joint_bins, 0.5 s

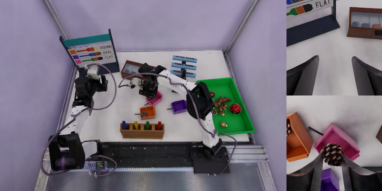R joints 42 125 107 -59 -7 -37, 332 4 83, 6 26 -96, 99 -17 2, 33. L joints 4 67 36 13 15 5, 379 291 195, 93 -19 -30, -21 -98 0, 64. Camera -157 29 973, 48 2 -88, 0 -100 -3

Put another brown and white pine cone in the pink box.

128 130 119 139 128 128 0 128 128 128 128 128 128 188
